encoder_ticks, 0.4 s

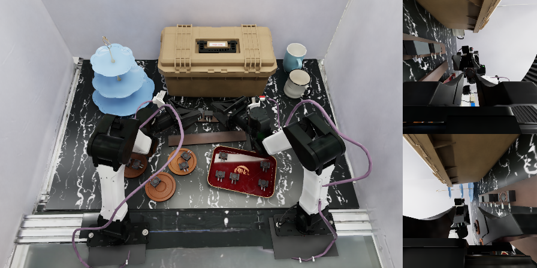R joints 27 112 41 62 -9 85, 411 -41 108, 81 56 -16, -8 -16 -98, 58. L joints -16 121 45 78 46 -92, 379 40 129, 47 -88 3, 0 4 100, 30. Camera -164 50 946, 49 -3 -87, -5 -100 0
2352,3322,2511,2748,1948,3010,58,1866,3422,2555,2934,2571,1000,30

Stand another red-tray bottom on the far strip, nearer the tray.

2385,3344,2507,2856,1958,3058,59,1866,3422,2555,2934,2571,1000,19
